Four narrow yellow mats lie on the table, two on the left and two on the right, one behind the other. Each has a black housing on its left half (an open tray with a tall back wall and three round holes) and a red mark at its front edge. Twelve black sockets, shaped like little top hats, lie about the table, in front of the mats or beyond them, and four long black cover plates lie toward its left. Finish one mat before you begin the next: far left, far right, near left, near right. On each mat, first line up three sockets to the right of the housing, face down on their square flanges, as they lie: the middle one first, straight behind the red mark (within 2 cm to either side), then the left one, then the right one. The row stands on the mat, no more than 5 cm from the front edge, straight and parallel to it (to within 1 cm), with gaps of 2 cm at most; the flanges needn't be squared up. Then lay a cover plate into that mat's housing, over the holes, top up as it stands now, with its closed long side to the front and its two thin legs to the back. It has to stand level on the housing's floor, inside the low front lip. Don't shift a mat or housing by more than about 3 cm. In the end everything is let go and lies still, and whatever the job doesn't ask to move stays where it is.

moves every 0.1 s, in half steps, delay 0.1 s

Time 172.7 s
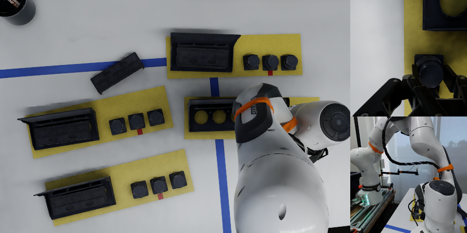C585 R579739259502600500502500600040e522587207

R495496503
R496496501
R496496501
R496496501
R494496498
R496496499
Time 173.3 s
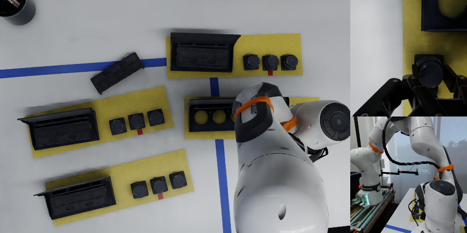C585 R579739259501600500501500600040e522587207

R498496499
R498496499
R500496500
hold
hold
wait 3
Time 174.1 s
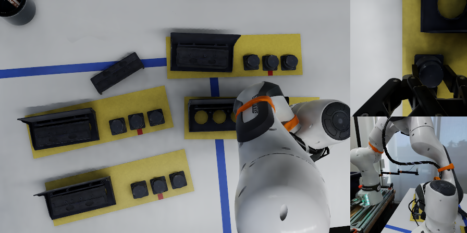C585 R578739259500600500501500600040e523587207

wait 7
R501504496
R504508495
R504508495498500499529
R503508497500502500529
R502508499500502500529
R502508499500502500522
